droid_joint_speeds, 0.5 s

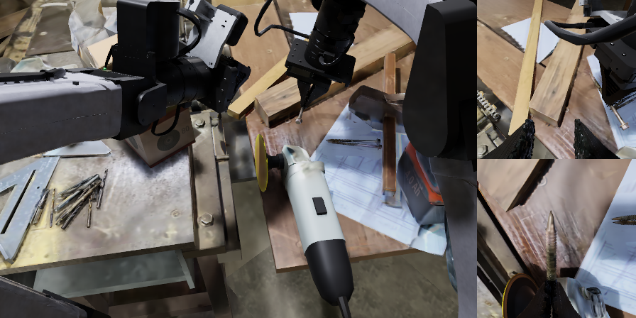R joints 20 133 127 -78 -11 32, 431 -30 111, 1 21 -98, -20 -96 -21, 4. L joints -14 80 46 8 16 11, 400 80 196, 76 -48 -43, -55 -83 -5, 30. Camera -83 0 567, 63 12 -77, 11 -99 -6

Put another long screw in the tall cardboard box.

[0.02, -0.03, 0.06, 0.04, -0.10, 0.53, 1.00, -0.17, 0.26, -0.06, 0.20, -0.08, -0.06, 0.67]
